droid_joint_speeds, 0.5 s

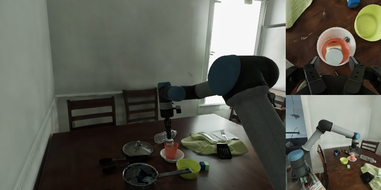R joints -212 -48 68 -102 -95 118, 668 -286 143, -17 -1 -99, -50 87 8, 63. Camera 196 566 593, 60 -77 -22, -78 -62 2

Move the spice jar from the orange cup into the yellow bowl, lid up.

[0.00, 0.01, 0.02, -0.03, 0.01, 0.00, 0.26]
